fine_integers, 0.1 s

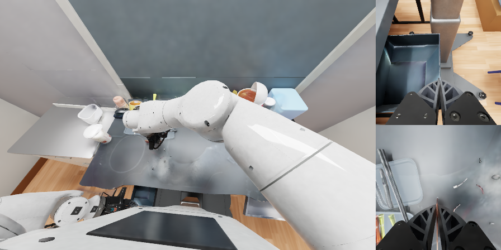R 332 212 44, 5 -2 -100, -100 1 -5, 1. L 5 283 -38, -1 -50 -87, -100 0 0, 2. Camera 91 -18 630, 53 8 -84, 7 -100 -5
33201,21233,4450,-21944,22089,-760,109,546,28282,-3768,19228,-19274,5108,225

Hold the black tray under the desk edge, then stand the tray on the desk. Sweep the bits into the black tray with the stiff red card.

31501,21215,4457,-21999,22108,-710,0,539,28275,-3765,19224,-19261,5109,0
